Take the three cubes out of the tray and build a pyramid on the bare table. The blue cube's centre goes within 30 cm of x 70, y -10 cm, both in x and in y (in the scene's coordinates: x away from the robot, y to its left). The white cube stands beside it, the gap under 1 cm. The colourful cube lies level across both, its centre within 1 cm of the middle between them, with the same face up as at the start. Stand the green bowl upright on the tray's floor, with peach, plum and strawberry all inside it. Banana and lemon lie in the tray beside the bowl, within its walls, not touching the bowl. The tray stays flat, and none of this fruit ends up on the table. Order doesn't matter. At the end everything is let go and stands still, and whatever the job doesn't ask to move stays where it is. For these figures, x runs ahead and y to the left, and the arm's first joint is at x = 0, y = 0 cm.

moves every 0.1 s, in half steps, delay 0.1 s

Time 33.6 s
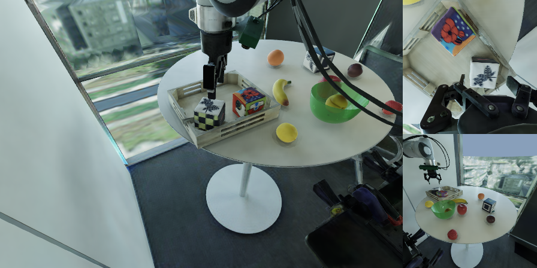C545 R502582372498600498472497404088e597470312

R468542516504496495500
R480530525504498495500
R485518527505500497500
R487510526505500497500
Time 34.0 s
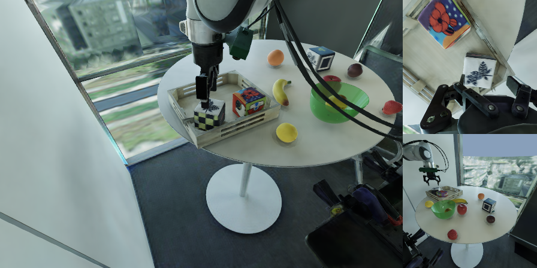C545 R499586371499600497474497403088e594473313

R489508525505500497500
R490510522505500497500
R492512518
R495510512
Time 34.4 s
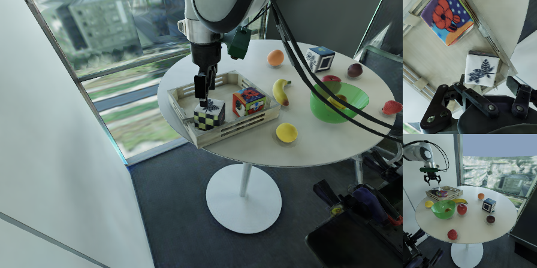C545 R498586373499600499475499403088e593474314

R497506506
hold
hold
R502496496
